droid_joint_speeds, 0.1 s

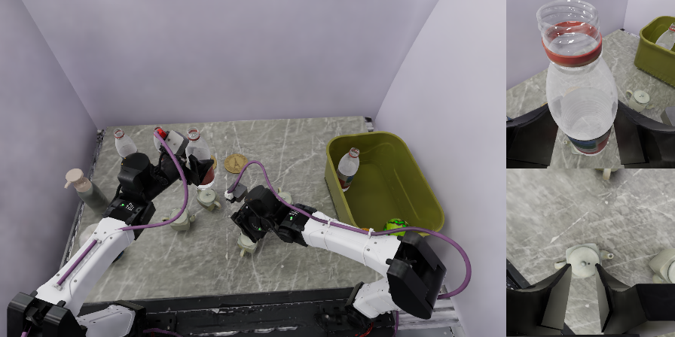R joints 50 84 58 -21 -2 0, 237 -11 136, 41 54 -74, 79 -62 -1, 31. L joints -20 72 55 13 22 2, 370 103 316, 74 -67 -7, -68 -74 0, 62. Camera -124 -5 955, 57 -4 -82, -6 -100 0

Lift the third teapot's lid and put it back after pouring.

[0.00, 0.01, -0.01, -0.01, 0.00, 0.00, 0.64, 0.00, 0.00, 0.00, 0.00, 0.00, 0.00, 0.33]
